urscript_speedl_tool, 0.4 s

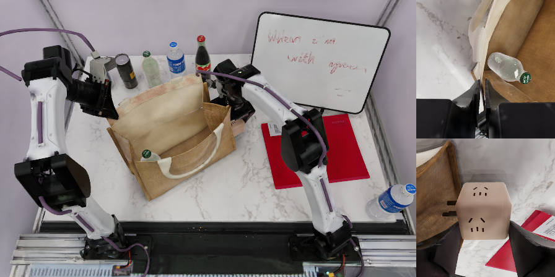R 59 896 554, -11 98 18, 86 0 52, 59. L -297 729 491, 50 81 31, 82 -33 -48, 7. Camera 970, -3 87 48, 100 4 0

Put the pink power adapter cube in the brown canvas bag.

speedl(in_tool([0.001, -0.002, -0.001, 0.00, 0.00, 0.00]), a=5) # right
rq_move(201) # right
speedl(in_tool([0.000, 0.000, 0.000, 0.00, 0.00, 0.00]), a=5) # left
rq_move(255) # left
